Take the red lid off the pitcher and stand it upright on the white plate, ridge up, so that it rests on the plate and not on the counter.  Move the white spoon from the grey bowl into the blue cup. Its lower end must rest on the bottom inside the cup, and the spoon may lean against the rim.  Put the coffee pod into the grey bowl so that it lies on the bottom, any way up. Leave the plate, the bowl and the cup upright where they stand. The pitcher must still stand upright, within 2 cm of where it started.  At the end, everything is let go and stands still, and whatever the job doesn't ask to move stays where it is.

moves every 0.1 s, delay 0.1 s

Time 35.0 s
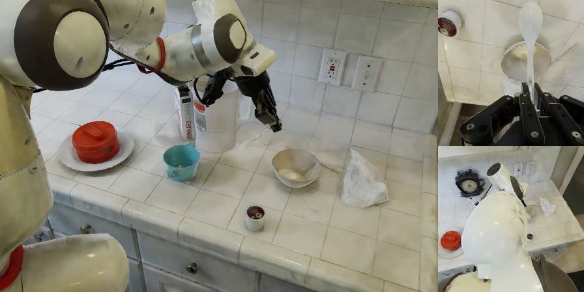C539 R535651452546588490518501598012e443553363

R463498491501512500490
R461498492502513500490
R459498491501514500490
R452498490501516500490
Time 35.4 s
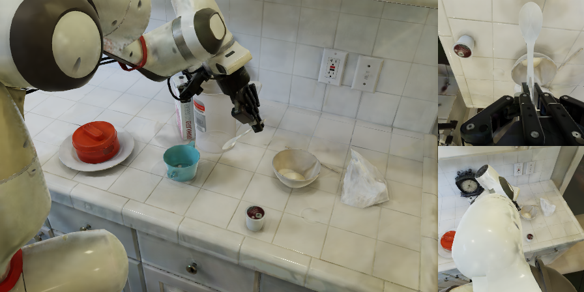C539 R524650451546587484531501595012e441552361

R462498493501512500490
R461499493501513500490
R459499492501515499490
R453500491501517499490
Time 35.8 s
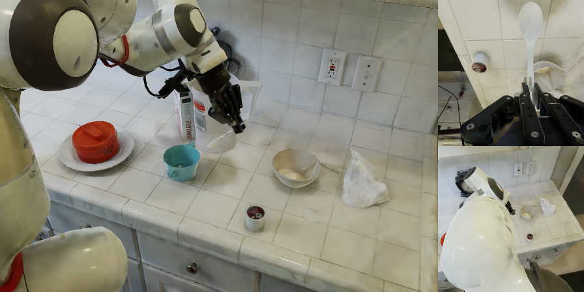C539 R512650449544587478543501590012e439551360

R462499495501512500490
R461503495501514500490
R458506494501517501490
R458508495501518501490
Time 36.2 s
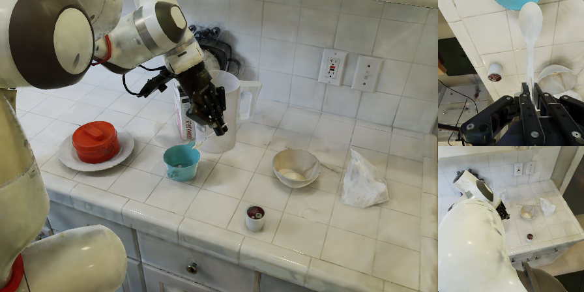C539 R501651448543586472555500584012e438551359

R465520498501516500490
R474529500501513500490
R484530501500510500490
R491532501500507500490
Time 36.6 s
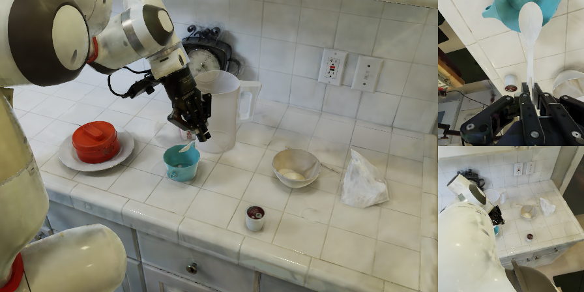C539 R492656446539586467565500576012e435552361

R495532502501504500490
R496530504502503501490
R497524504502503502490
R497521504502503502490
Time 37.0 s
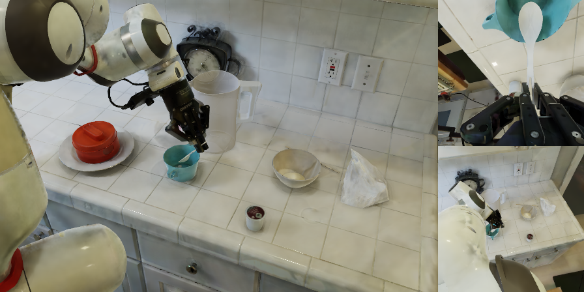C539 R490662446540584464567500574012e433554365

R497519505503502502490
R497518505503502502490
R496518504503502502490
R496518504503502502490
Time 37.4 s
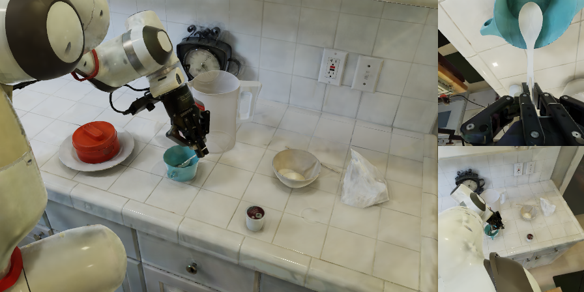C539 R491667446540584463568500574012e432555368

R496518504503502502490
R497518504503502502490
R497514504503502502490
R497511504503502502490
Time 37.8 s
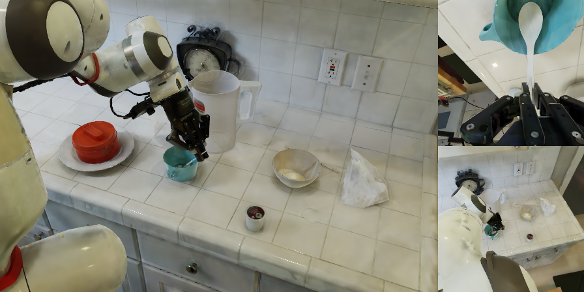C539 R491670446540584464568500574012e432556369

R497509504503502502490
R496508504503502502490
R496508504503502502490
R497506503502502502490
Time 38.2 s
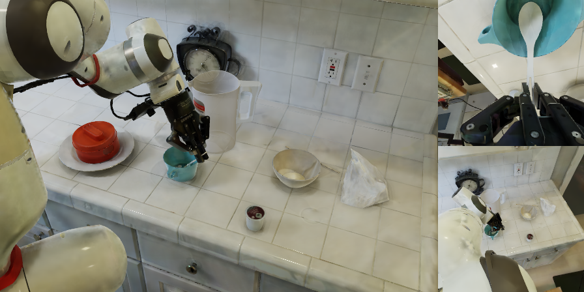C539 R490671446539585464568500573012e431556370

R498504502
R499502501
hold
hold
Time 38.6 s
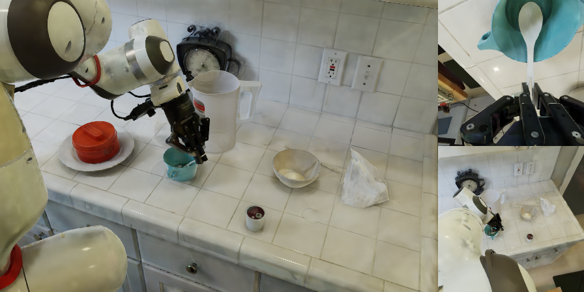C539 R490672446537586465569500572012e432556370

hold
R500499501500500500539
R500498501500500500539
R499496502500500500538
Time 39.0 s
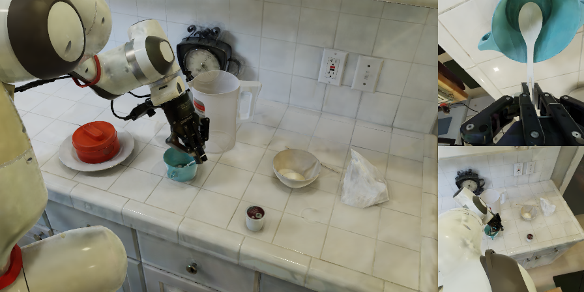C539 R490672446537586465569500572018e432556370

R499495502500500500528
R494485506500500500518
R490475510500500500508
R501466498505500505500
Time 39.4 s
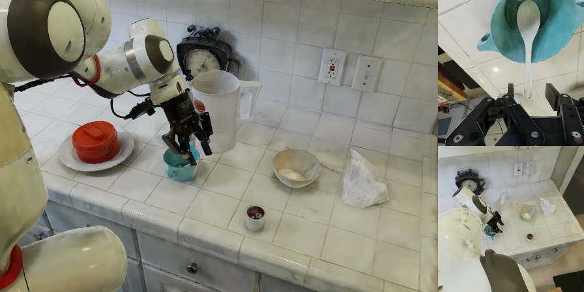C539 R489671448538586466569499573051e432556369

R512459483510500510500
R523469468511500513527
R530482457511499514527
R531497454510497513525
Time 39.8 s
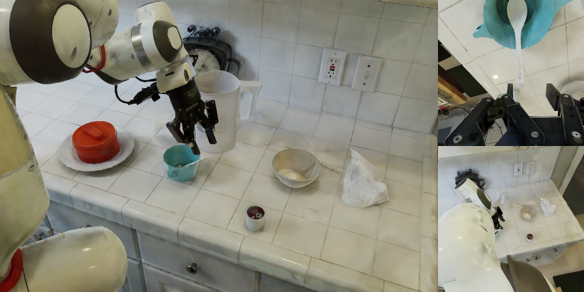C539 R494663447531591472571497570058e437552362

R518503464507496510515
R515509467507495509505
R516512469507495508500
R523514466507495509500
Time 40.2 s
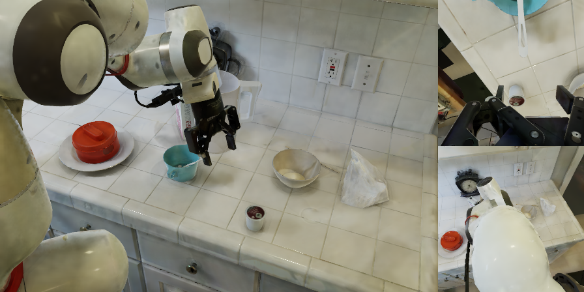C539 R502664437522596480572498570078e445549350

R518510471506495507500
R519510471506496508500
R519511471507496509500
R520513470508496509500
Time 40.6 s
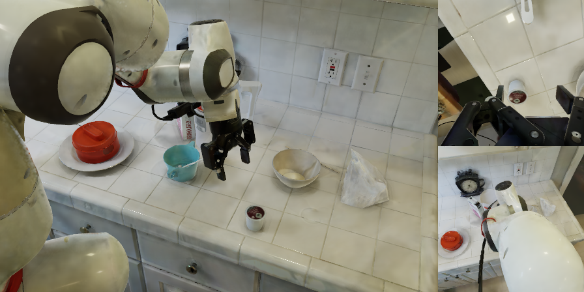C539 R510667429516598486571498570078e449548344

R515511474507496508500
R511511477507496508500
R506510482506496508500
R505511484506497508500
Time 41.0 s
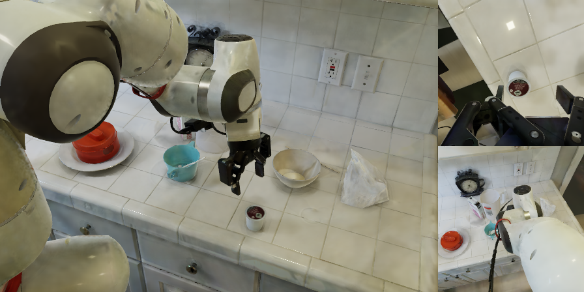C539 R517671421510599492571498570078e451548340

R505510486505497507500
R504509488504497506500
R503508490503496504500
R502507491503496504500
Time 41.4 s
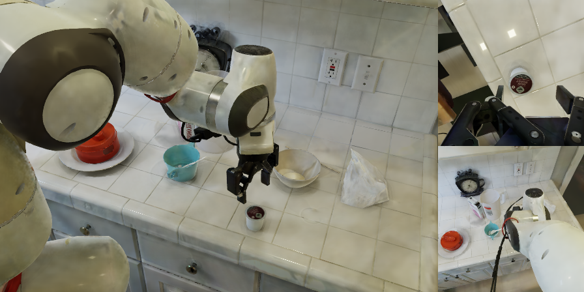C539 R520673417505600497571499570078e452548339

R502507491502497503500
R503507491502497503500
R503508491502497503500
R502507493502497502500
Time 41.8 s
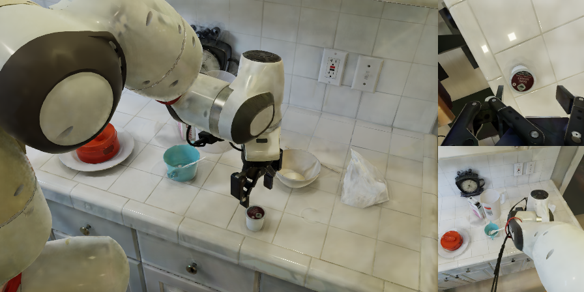C539 R521674416502600499571499571078e453548338

R501506494501497502500
R499505496500497501500
R499504497500497501500
R499504497
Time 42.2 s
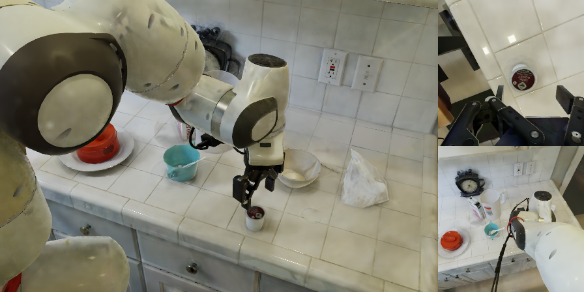C539 R522675415501600501571499571078e453548338

R499504497
R499504497
R499503498
hold
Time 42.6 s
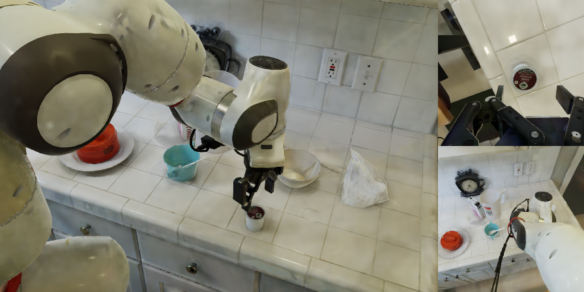C539 R522675414500600500569499572078e453548338

hold
hold
hold
hold
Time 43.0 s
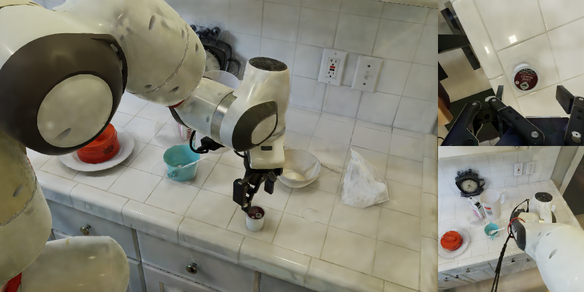C539 R522676414500600500569499573078e453548338

hold
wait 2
R501511501
R500523502
R501529500
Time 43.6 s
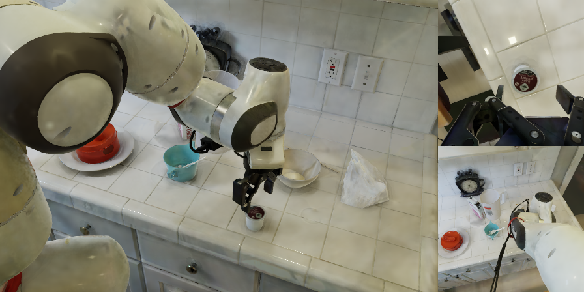C539 R521677414499600502569499572078e453548340

R502531498497500498500
R503527498497499498500
R503522498497499498500
R502517499
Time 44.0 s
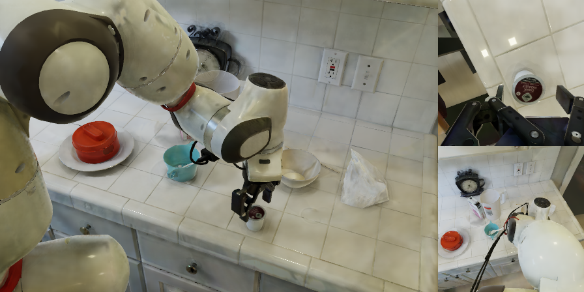C539 R521685414500600502570499572078e450549349

R502514500
R501510500499499500460
R501507499500499500460
R502504499500499500460
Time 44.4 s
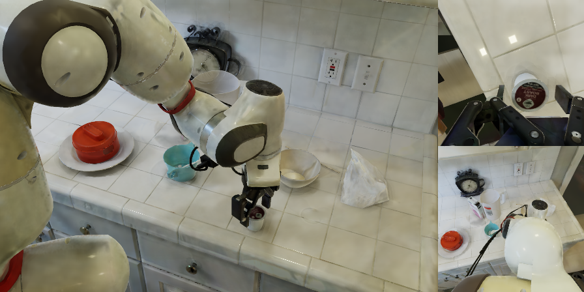C539 R521688414501600500569499572070e448551355

R501502499500500500460
R500501499500500501460
R500501499500500501460
R500494499500500501460
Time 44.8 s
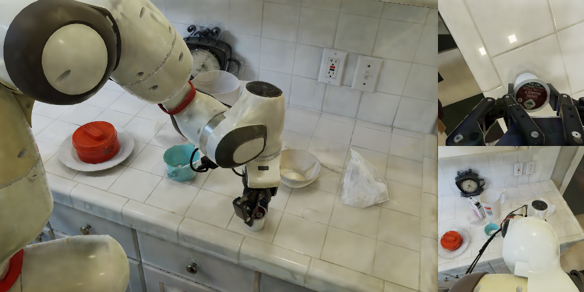C539 R522689414501600500569499572051e448551356

R499487499500499501460
R499474499
R498462500
R495447500
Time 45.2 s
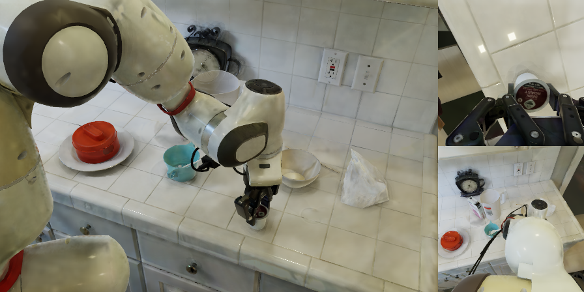C539 R523688414503600499568499573051e448551355

R492437500502502503490
R492449499502502504490
R493465497502502503490
R494480495501502503490
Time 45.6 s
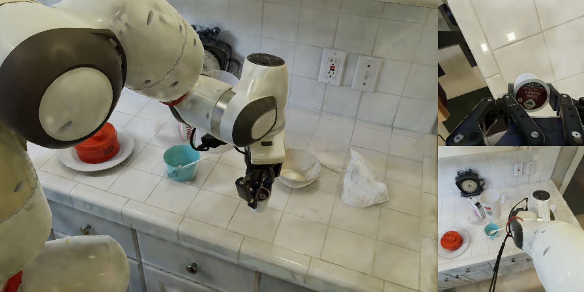C539 R523674415502600500568498574051e453548339

R496490494
R496494495
R497495495497502500490
R498495496
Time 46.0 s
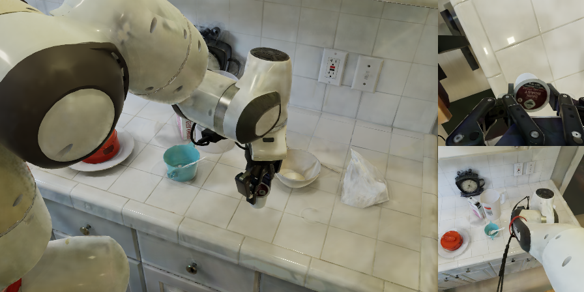C539 R522671415500600501568499573051e454548334

R499495497
R500496498
R501497499
hold
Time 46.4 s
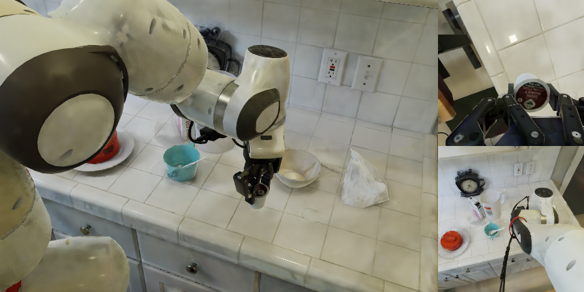C539 R522670414500600500569500572051e454548333

hold
hold
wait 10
R509499512
R518496525
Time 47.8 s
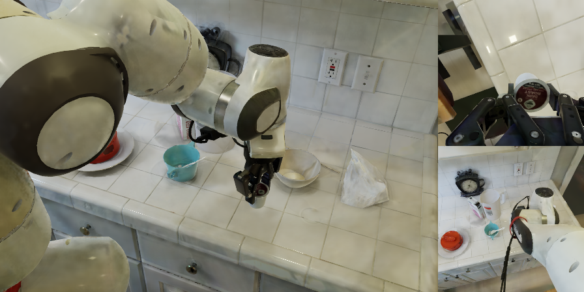C539 R522670414500600500569500572051e454548333

R525494536
R523496529
R527496531498498498490
R529496533
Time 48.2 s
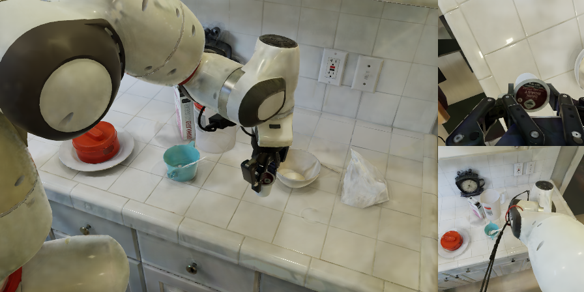C539 R525668421499600502570499571050e452548342

R532494537
R527496528
R529498528
R531499531
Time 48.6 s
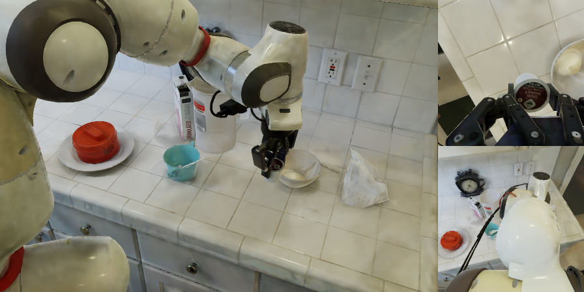C539 R532666430500600501570499572050e448551358

R534497536
R529498528
R529502530
R530506533
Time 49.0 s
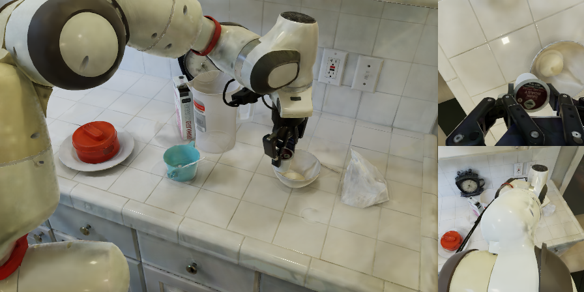C539 R539665440501600500570499572050e449558371

R534508539
R528507530
R525519524
R521528520
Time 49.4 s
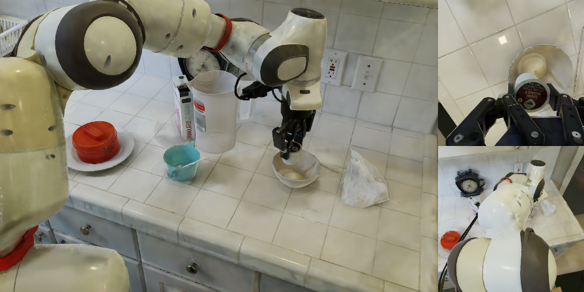C539 R545667448501600499570500572050e452565381

R518528516
R515528512
R513525509
R512521507503499500490
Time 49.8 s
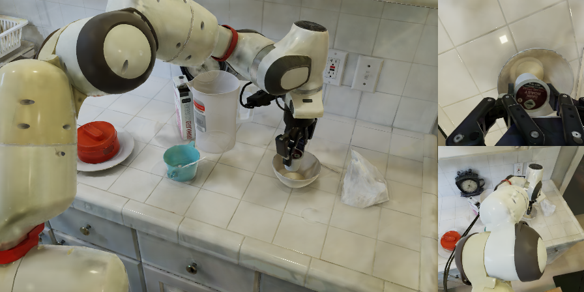C539 R547677451500600497570502572050e455571387

R512514507504499499490
R512511507504499499490
R511509507505499499490
R511508506505499499490
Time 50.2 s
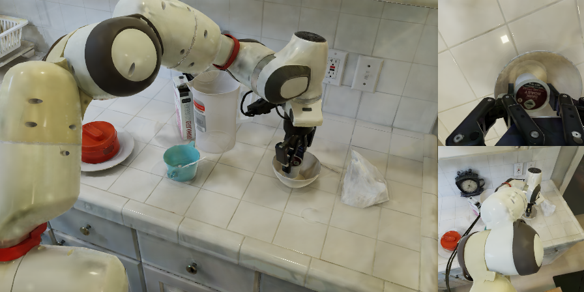C539 R548682452499600496569503572050e456574389

R511508506505499499490
R510508505504499499490
R510508505504499499490
R510508505504499499490
